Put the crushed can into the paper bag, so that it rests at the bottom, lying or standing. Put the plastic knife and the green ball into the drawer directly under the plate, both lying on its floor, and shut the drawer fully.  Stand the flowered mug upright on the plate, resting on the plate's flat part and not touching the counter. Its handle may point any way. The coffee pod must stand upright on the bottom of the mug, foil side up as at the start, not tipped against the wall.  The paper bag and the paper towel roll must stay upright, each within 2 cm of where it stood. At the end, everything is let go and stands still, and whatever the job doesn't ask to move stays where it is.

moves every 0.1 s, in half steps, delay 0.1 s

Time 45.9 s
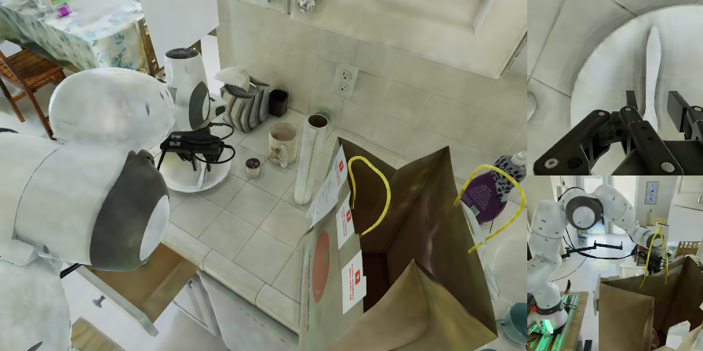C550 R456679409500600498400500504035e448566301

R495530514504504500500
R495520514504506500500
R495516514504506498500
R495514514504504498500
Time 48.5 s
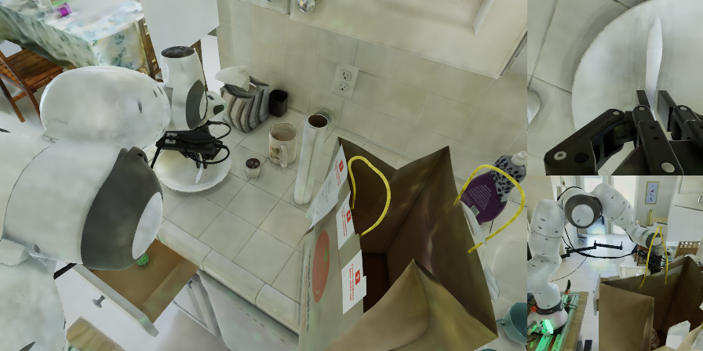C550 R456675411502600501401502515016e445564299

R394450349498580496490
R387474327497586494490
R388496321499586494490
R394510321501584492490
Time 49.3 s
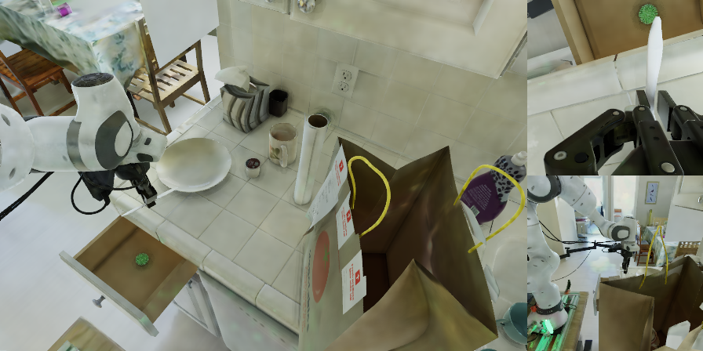C550 R426673372505600496440507580016e420550271

R426580362505560494490
R439604381505552494490
R465626419504538496490
R480638450502526498490
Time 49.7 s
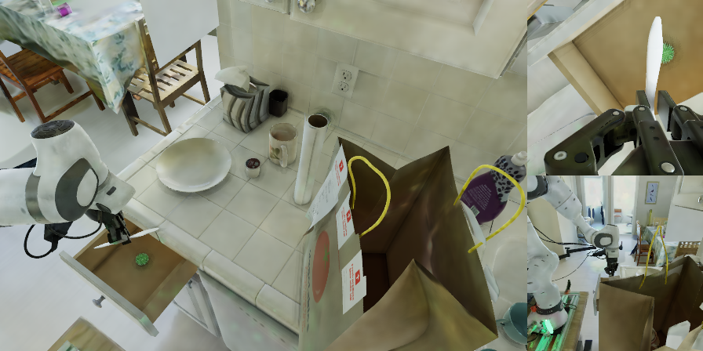C550 R414686354508600495465507593016e412550262

R492628479500514502490
R496620496499508506490
R492608505497506510490
R489600507495506510490
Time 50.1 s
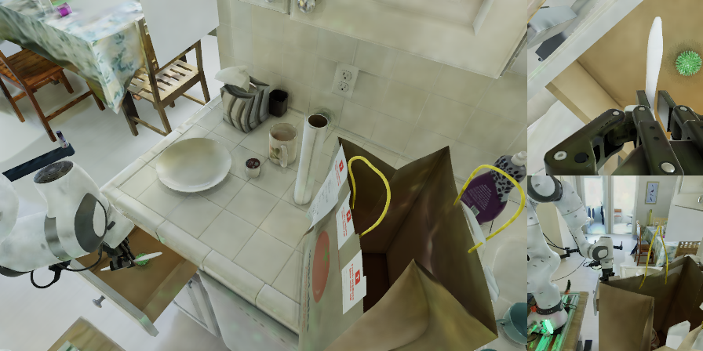C550 R415703349512599497471506596016e419551274

R485602509495506510490
R487604513497504508490
R485598513497504506490
R485590513496504504490
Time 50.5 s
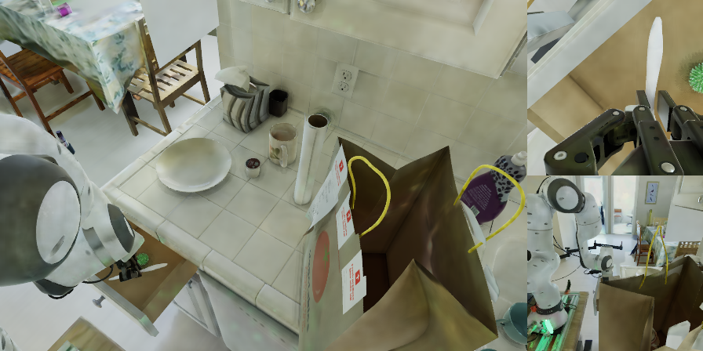C550 R415717348509600497472506596016e432557290

R487574515
R489560517
R491552517
R493546517
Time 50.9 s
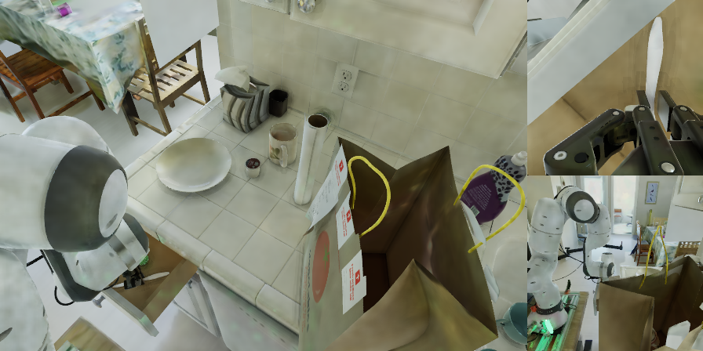C550 R414728348508600495473507596016e437564302

R495532516
R495520516
R497510516502500500518
R497502516502500500518
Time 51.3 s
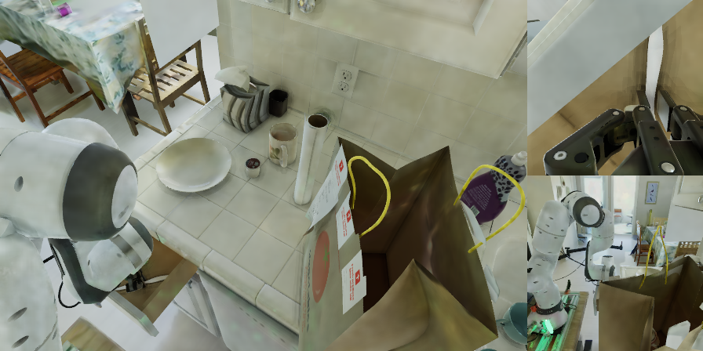C550 R413732348508600494473508596016e437568307

R497500514502500500518
R497500512502502500510
R497500510
R499502506
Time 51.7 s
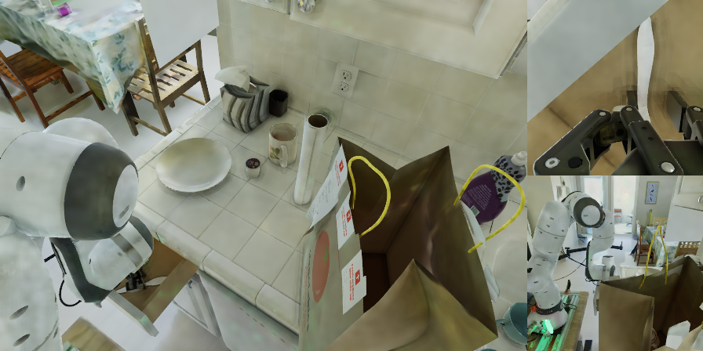C550 R413732349508600495473507596034e437568308

hold
hold
hold
hold
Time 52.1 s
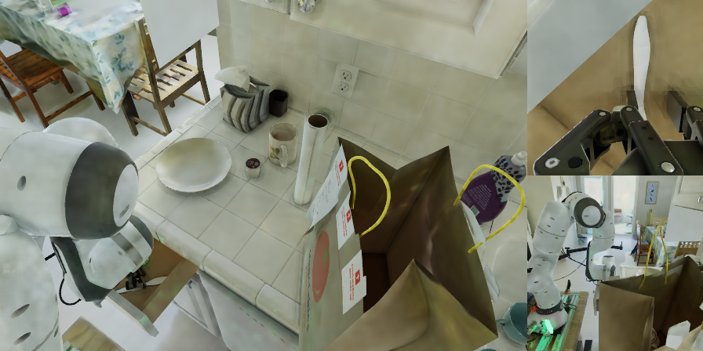C550 R413733350508600495474507596034e437569308

hold
hold
hold
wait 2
R498466500
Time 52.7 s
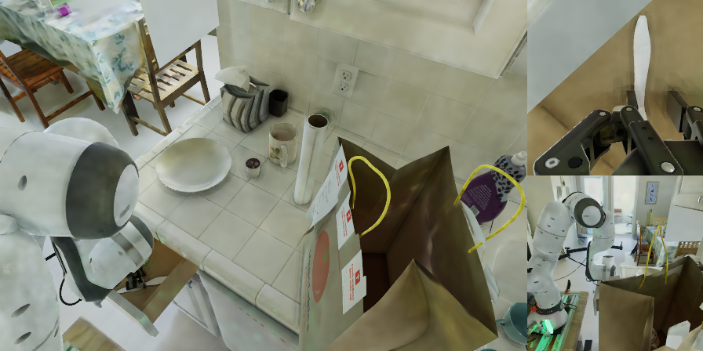C550 R413733350508600495474507596034e437568308

R496436498
R494400497
R503372488
R514366477497496494500
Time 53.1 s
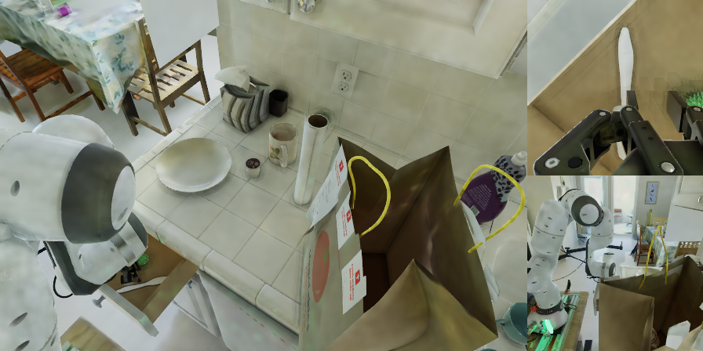C550 R409727353504600496475505597034e436565303

R523370466497494490500
R525382460497492488500
R522390456495490488500
R488394451491472485486
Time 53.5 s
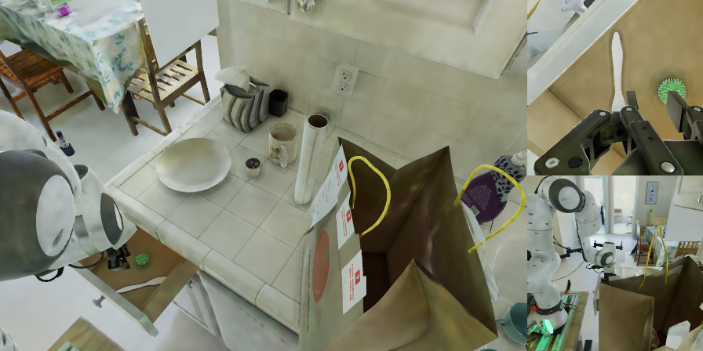C550 R407709354503600496475505597034e428555287

R455396446486456481486
R412418437482434479473
R380438434478420478483
R379466422478420482480
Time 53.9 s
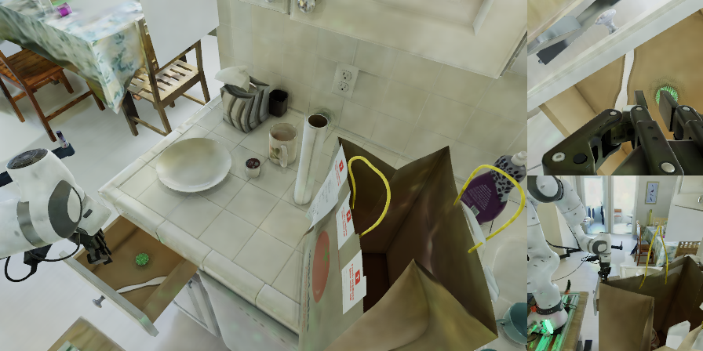C550 R398696349512599493455512588015e414551271

R394488415477424484489
R430514414479434488500
R452532416479442490500
R474554432483458493500
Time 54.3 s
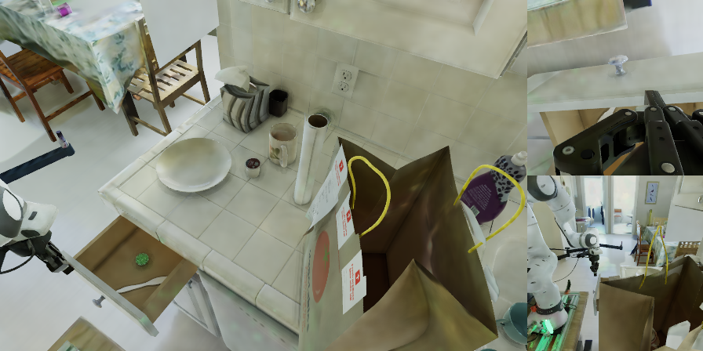C550 R380694339522597492428522566000e410551267

R491572449486472495500
R503586466488486499500
R502594474488496503500
R502596480489502507500
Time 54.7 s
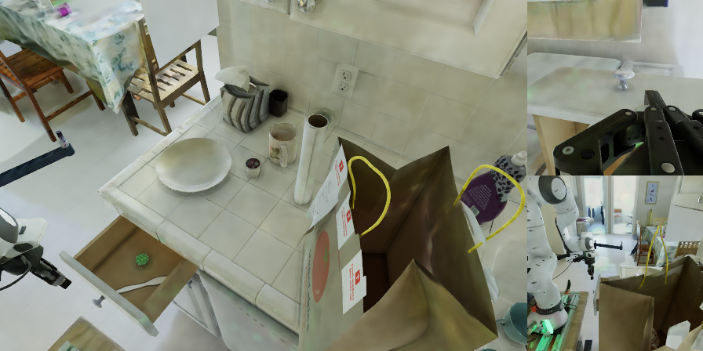C550 R380702334529595495420527554000e413552276

R500592482489502507500
R501568494494502503500
R505544508498500498500
R508522521502498496500
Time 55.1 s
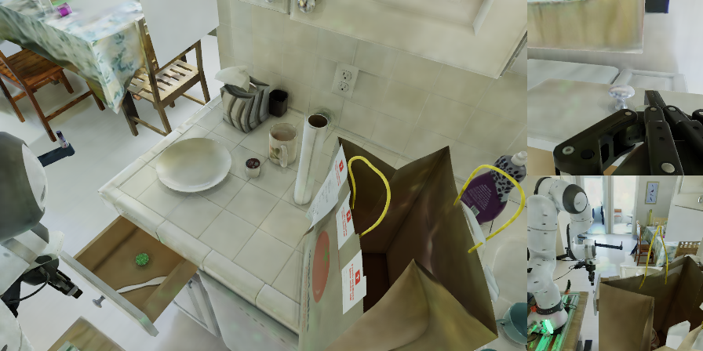C550 R382714333527596492420527553000e421558293

R513508529505496494500
R519504530507496491500
R523502530507496491500
R525504532509496491500
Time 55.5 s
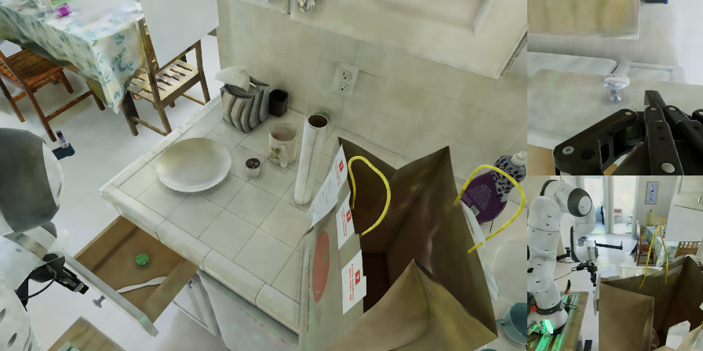C550 R383716337529596496419526553000e422560297

R527506536509496489500
R543508560515494485500
R559512583523494482500
R574514606528492477500
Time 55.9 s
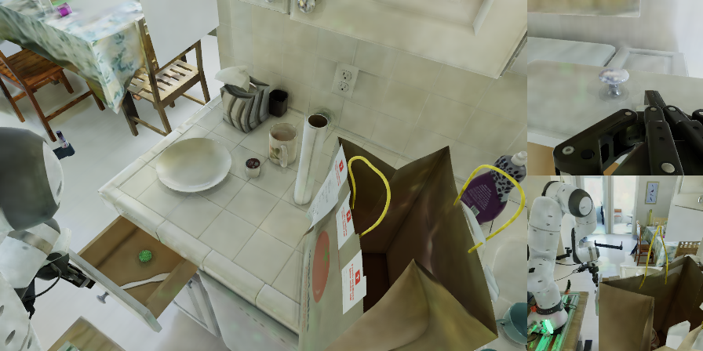C550 R386718342532595503419526552000e421561299

R583516617530492473500
R585516621530492471500
R585516621532490471500
R581516617530492473500
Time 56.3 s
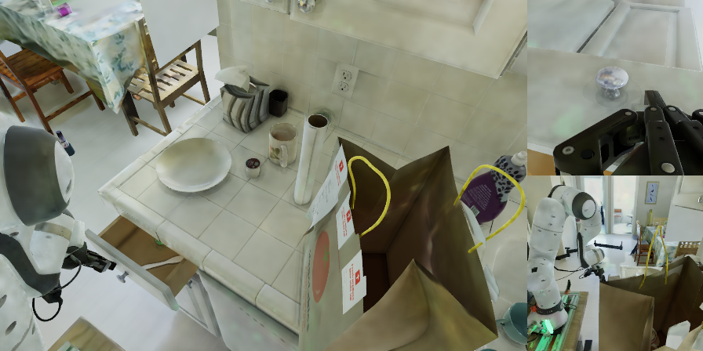C550 R397720357541589520419525552000e421564303

R576516612530492473500
R562512593520494480500
R549508576513498485500
R539502561507500491500
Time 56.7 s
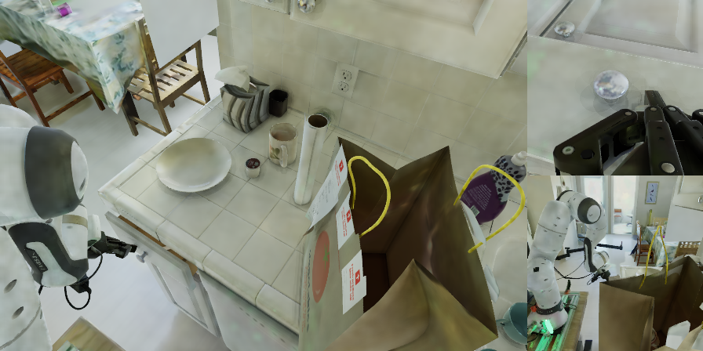C550 R406723371548581534419526552000e421568309

R535498553503500494500
R535494551501500494500
R535494551
R528494542
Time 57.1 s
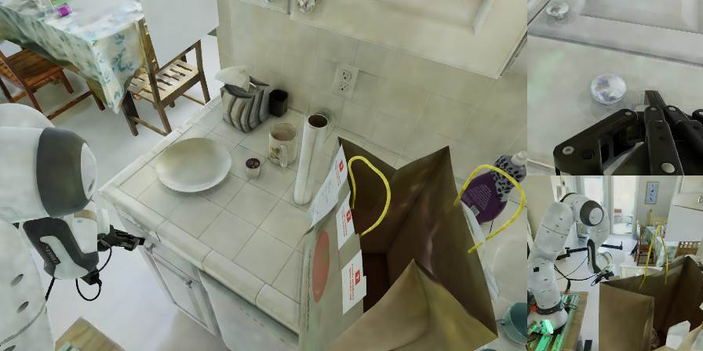C550 R410723377549580535420526554000e422571312

R521494532499496494500
R520492526499496494500
R520492526499496494500
R520490526499498494500
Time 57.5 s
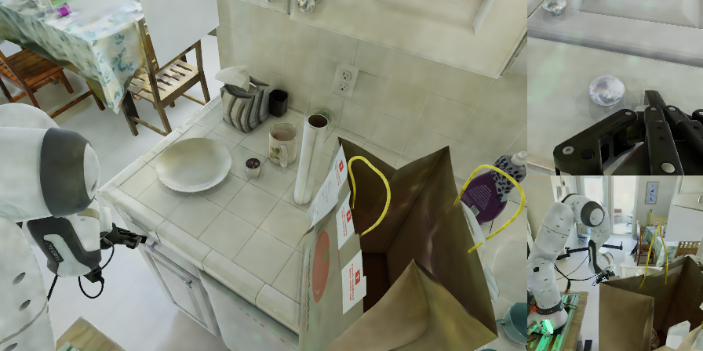C550 R411724378549580535420526554000e422571312

R520490526
R520490526
R520490526
R520490526
R520490526
R520490526
R520490526
R520490526
R495478492
R470466458
R454426432494500499500
R443390405490502501500
R464360407482504504514
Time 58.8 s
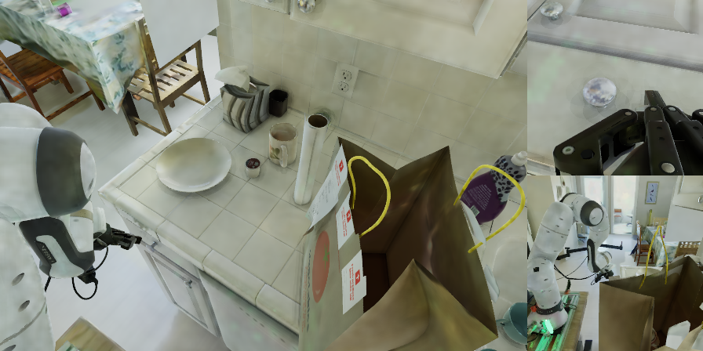C550 R406721376548580534420525554000e421569310

R491344420479504508505
R513346437475504512506
R524356450475504514500
R537360459475506514508
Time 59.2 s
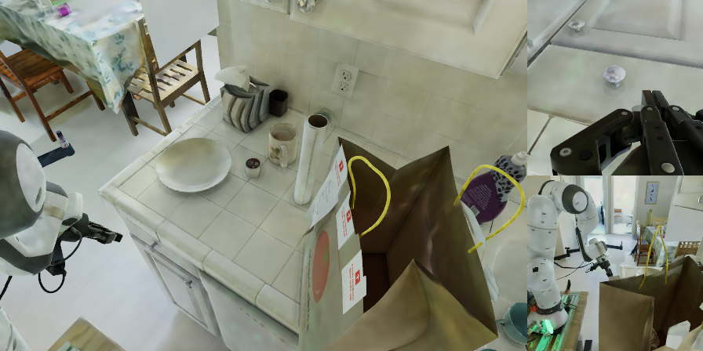C550 R400702369545586524420527554007e419558292

R543366462475506516505
R569372484481506516509
R595374502487506513506
R623394523495506510508
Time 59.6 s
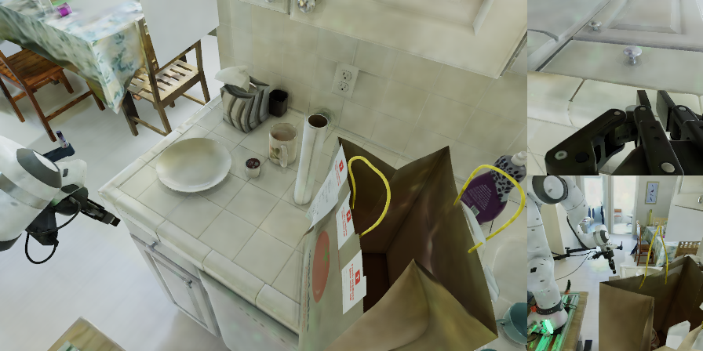C550 R406682370538592514420525555017e417551274

R634414540501506508500
R635432552505506508507
R632446563509506507500
R627452571511506509508
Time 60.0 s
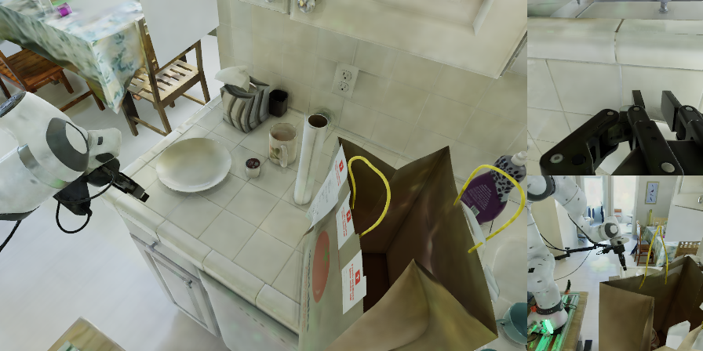C550 R427668379536592516422521559026e418550266

R625456577513506509500
R624462584513504509507
R624468590513502507500
R627476595510502505507
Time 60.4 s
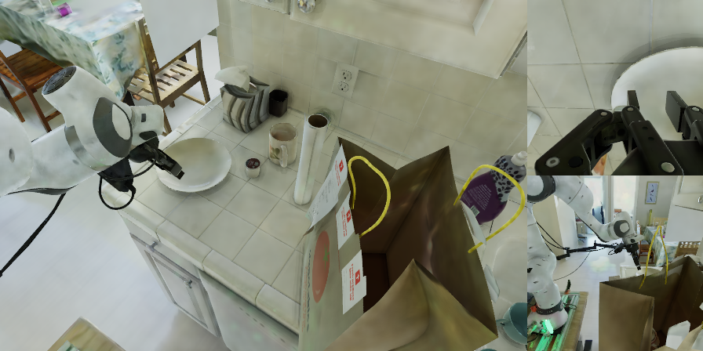C550 R448658391535591523424513564034e422550269

R627480599510502505500
R630486605510502503500
R630490609512500501500
R632494613512500501500
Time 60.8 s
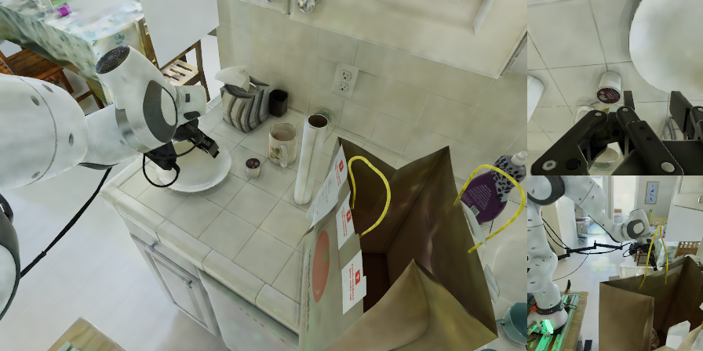C550 R468653404534589529426507567040e429552278

R631498615512500499500
R629504615512498499500
R627508615512498497500
R603510601510498499500
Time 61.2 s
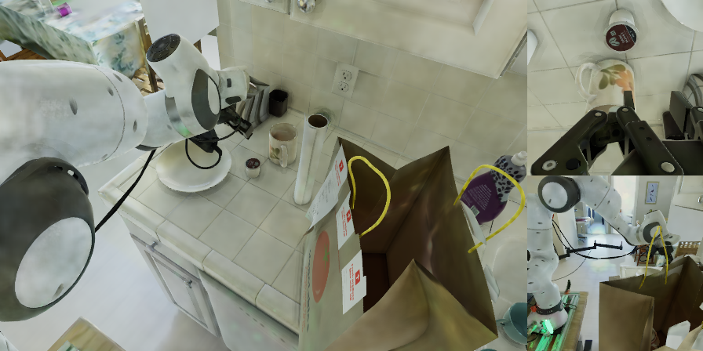C550 R489651419536587535428503569040e438557289

R584512587508498499500
R547510560
R519508538
R502504522
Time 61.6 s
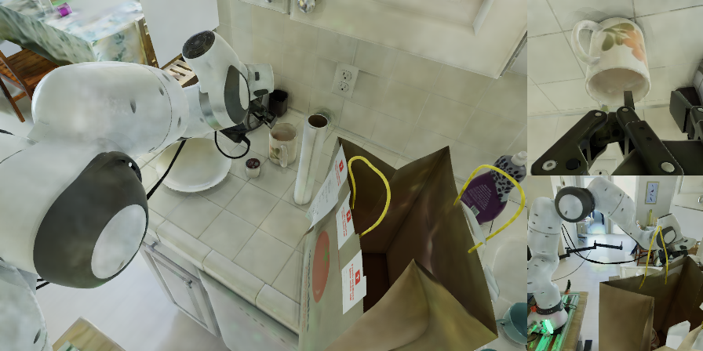C550 R502652429538585538429500570040e445563298

R495502512
R493500507
R490502505
R490504503
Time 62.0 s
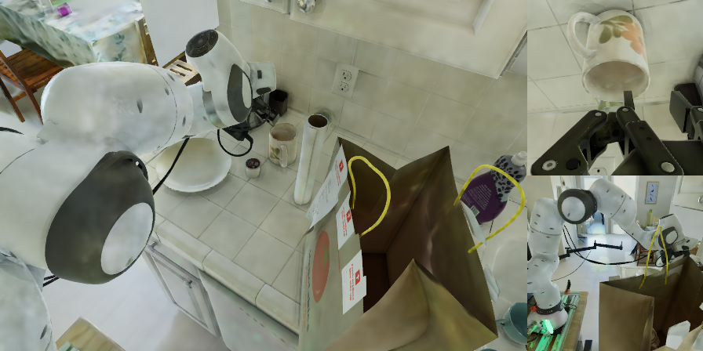C550 R503651431538584539428500570040e446564299

R492506503
R496504500
hold
hold
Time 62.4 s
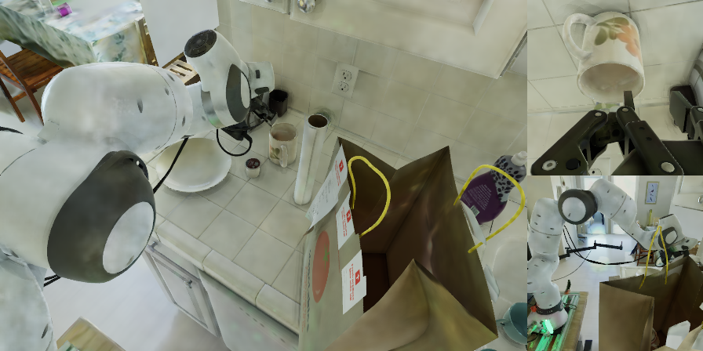C550 R502652432537584539427501569040e446564299

hold
hold
hold
hold
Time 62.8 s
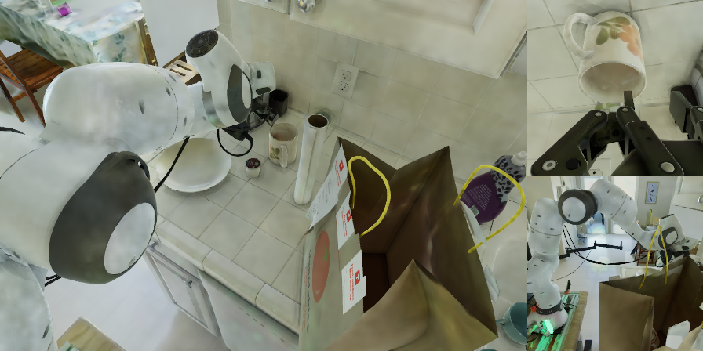C550 R502652432537585539427500569040e446564299

hold
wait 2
R506518505
R515538513
R522556522500500500494
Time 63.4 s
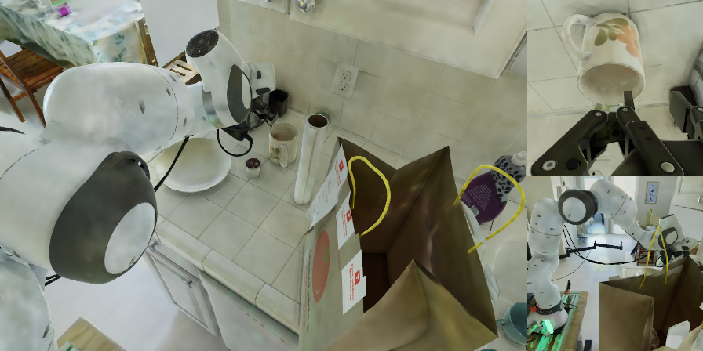C550 R502653432536585539427500569040e446565300

R529566530500500498494
R533564535
R533558537
R529544534503498494500
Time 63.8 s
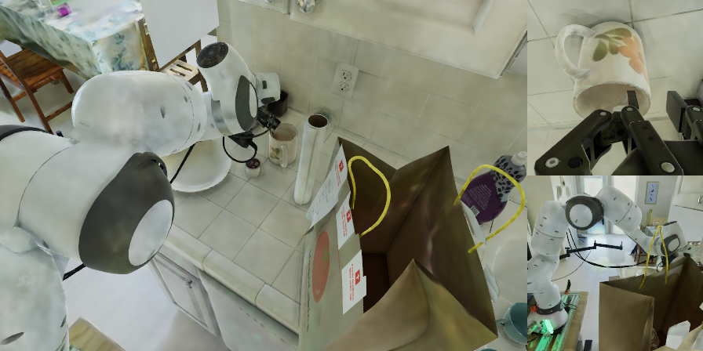C550 R504662434535586537428499569033e449569304

R525534532503498494500
R516518525503498494500
R512506519501498492500
R507498513501498492500
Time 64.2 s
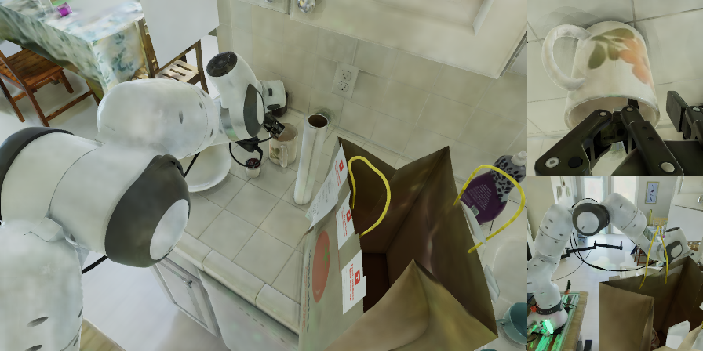C550 R507668437534586537428498569033e452573308

R507494509501498492500
R505496506501498492466
R506498505501498492466
R504498504501500494469
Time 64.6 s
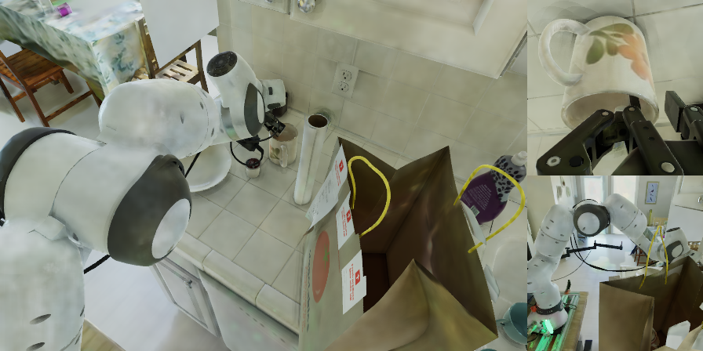C550 R508668438535586538427500569025e452574308

R502500504502502498479
R500500502502502500489
R500500502502502500490
R500500502502502500490
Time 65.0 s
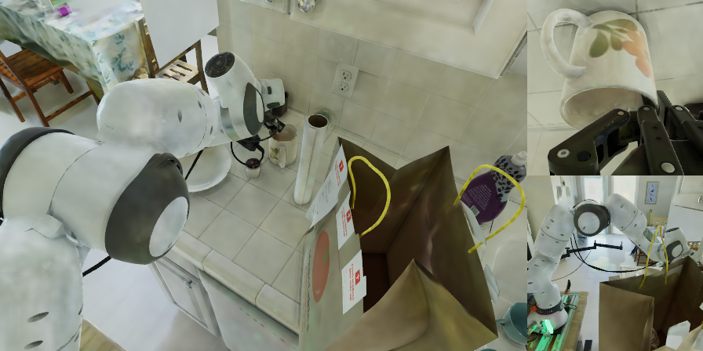C550 R508667438537585538427501568010e451574309

R500500502502502500490
hold
hold
hold
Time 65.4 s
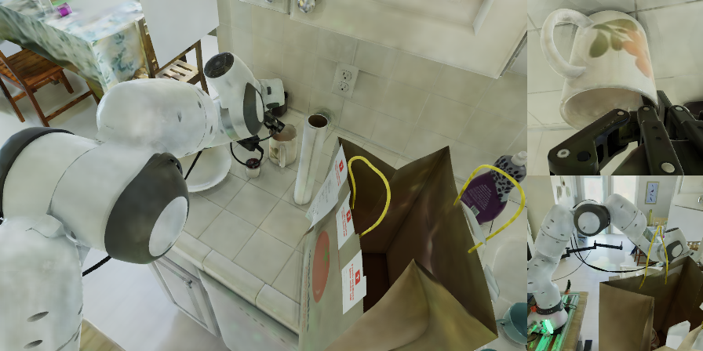C550 R508667438537585538428501569010e451574309

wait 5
R500474500
R500448502
R494412501
R488378499
R442382481
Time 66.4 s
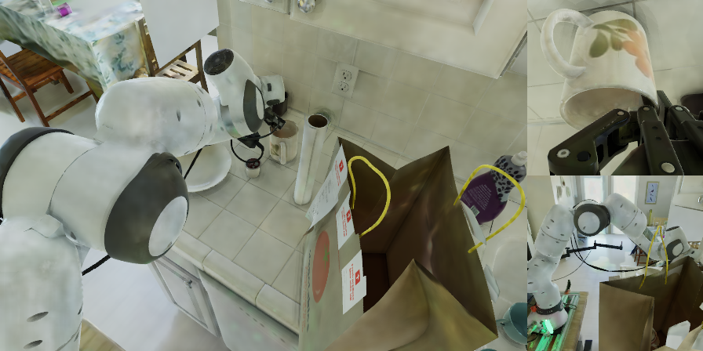C550 R508663440538584540428500569010e450573308

R401398465494498503490
R355434448494498505490
R326464433492500505490
R316480422492500505490
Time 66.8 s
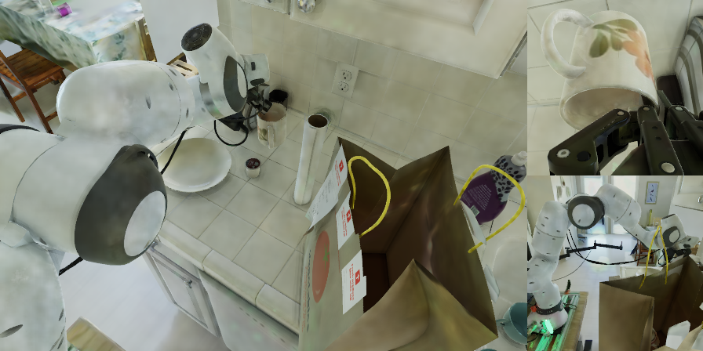C550 R496651441537583541427499568010e445568304

R320484413492502501490
R327482409494502499490
R333480408494502497490
R350484411496502496490
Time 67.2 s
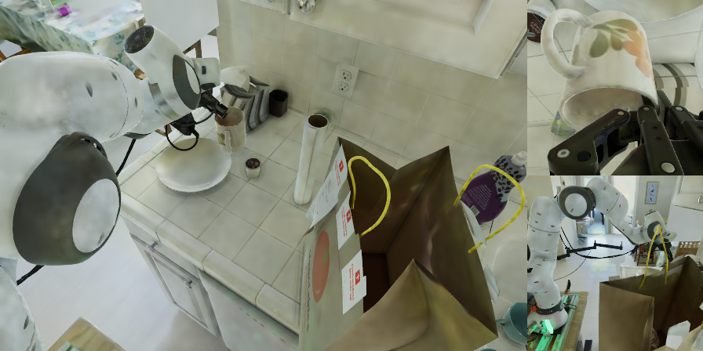C550 R467652436535584541427498568010e436561298

R366490415496504496490
R407512428496504496490
R442532439495504494490
R478536452495502494490
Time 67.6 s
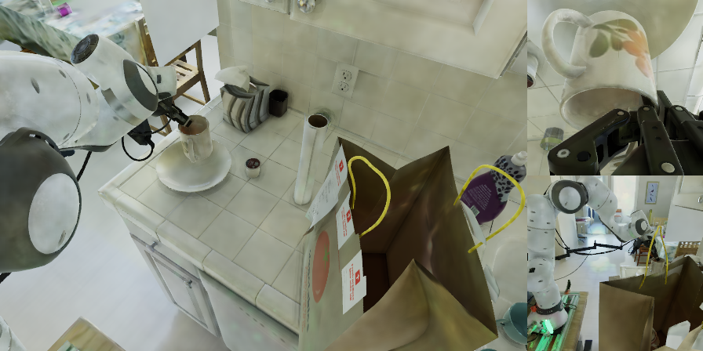C550 R446654429535585540427498568010e429558293

R497532462
R504522476
R505514484
R505512488
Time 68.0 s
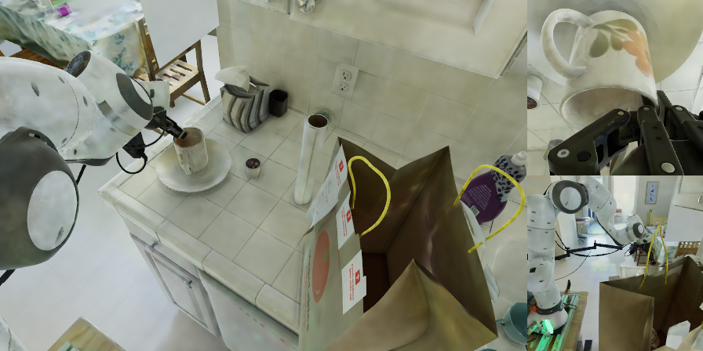C550 R443661425536585538427500569010e429558294

R505512488
R505512488
R505514488
R505506488
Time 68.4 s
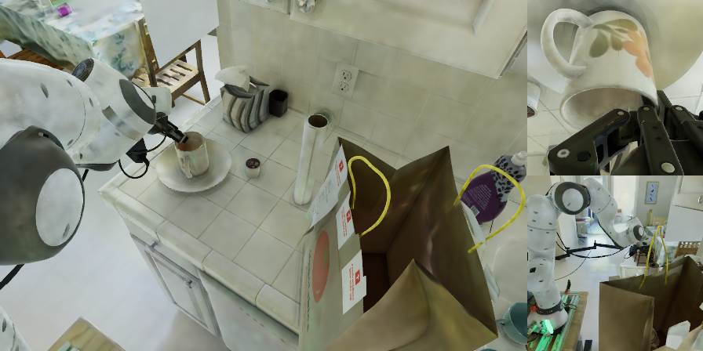C550 R443665425536585538427500569010e429559295

R505498488
R503498486
R503498486
R503498486
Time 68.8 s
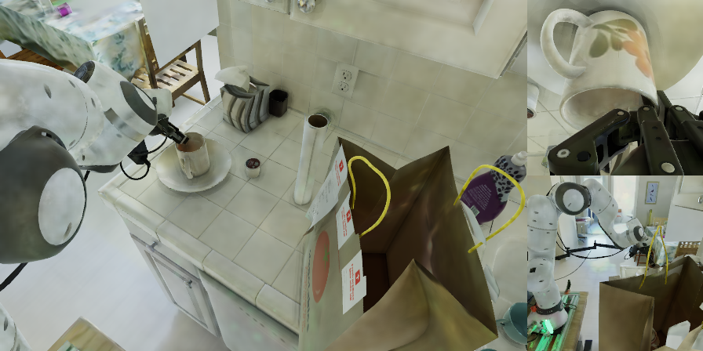C550 R444665426536585539427500568010e429559296

R503498486
R503498486
R503498486
R501498490
R501498492
R500498496
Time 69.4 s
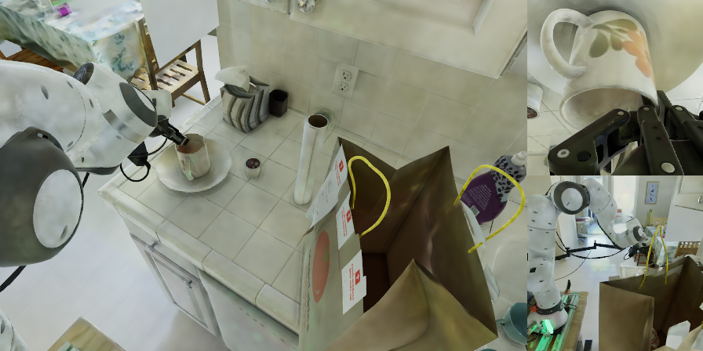C550 R444665424537585539427500568010e429559295

hold
hold
hold
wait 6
R500498502500502500524
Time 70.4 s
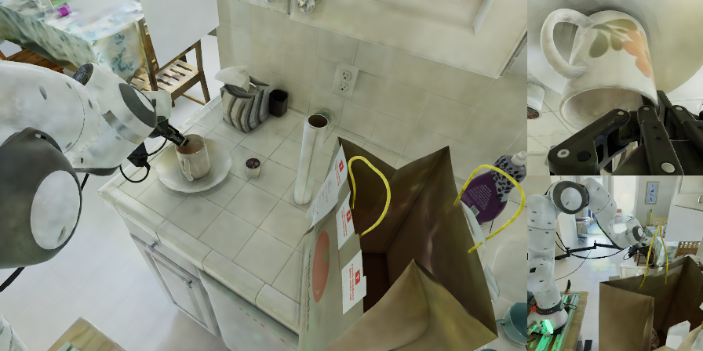C550 R444665424537585539427501568010e429558294

R500498502500502500524
R500498502500502500524
R498500504500500500514
R498502504500500502505
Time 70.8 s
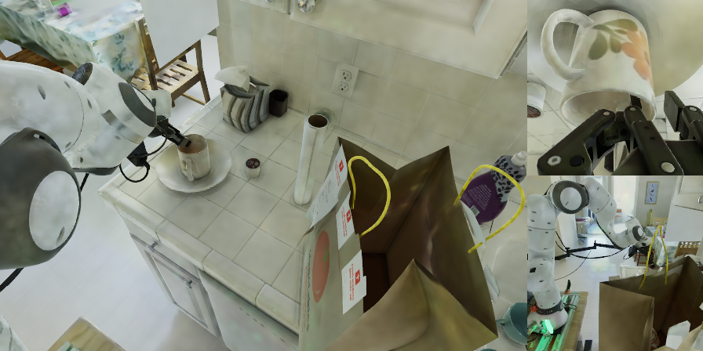C550 R444665423537584539427501569032e429558294

R498502504
R498502504
R498502504
R498502504
R498502504
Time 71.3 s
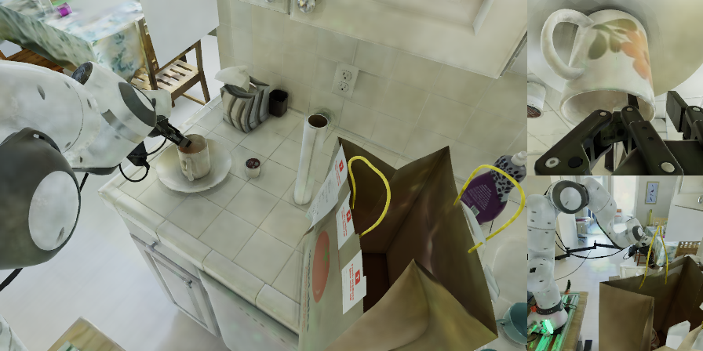C550 R444665423537585539428500569033e429558294

R498504502
R498504502
R487476491
R476450478
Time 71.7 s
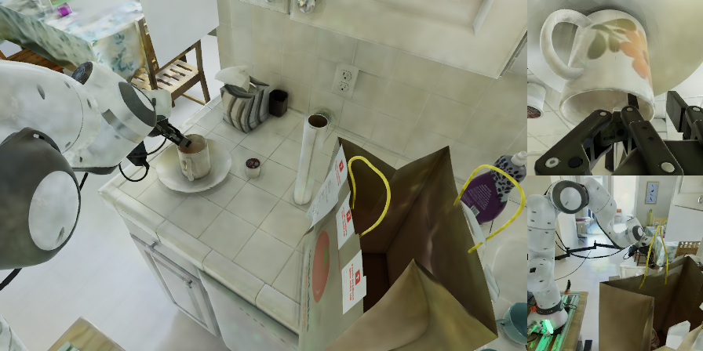C550 R444665424537585538428500569033e429558293

R504436457491498507510
R541428436483498512510
R600448421474498520520
R643472413466496527512
